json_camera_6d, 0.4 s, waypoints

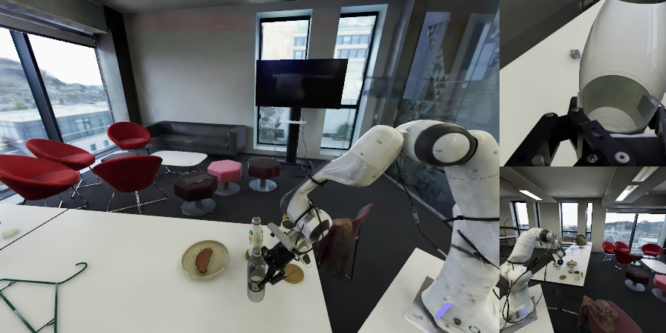R 14 388 700, -80 57 -19, -44 -34 83, 57. Camera 747, 1 -93 -37
{"arm": {"position": [0.014, 0.388, 0.700], "rotation": [-0.403, -0.750, -0.524, -0.442, -0.342, 0.829], "gripper": 0.057}}

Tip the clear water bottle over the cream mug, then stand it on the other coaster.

{"arm": {"position": [0.117, 0.340, 0.787], "rotation": [-0.485, -0.849, -0.209, -0.206, -0.122, 0.971], "gripper": 0.017}}
